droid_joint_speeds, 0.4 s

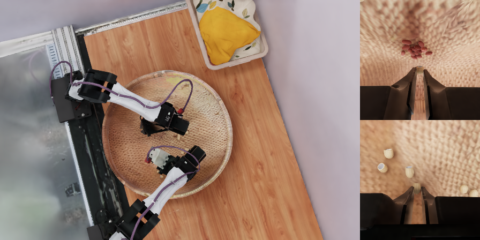R joints 32 118 84 -63 -21 -108, 292 -92 29, -29 24 -93, 67 74 -2, 12. L joints -37 117 84 -67 6 -34, 222 91 50, -23 1 -97, -3 -100 -1, 11. Camera 282 -125 1493, 6 14 -99, 96 -28 2

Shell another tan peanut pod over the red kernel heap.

[0.00, 0.01, 0.00, 0.01, -0.01, 0.02, 0.92, 0.00, 0.00, 0.01, 0.00, 0.00, 0.00, 0.91]
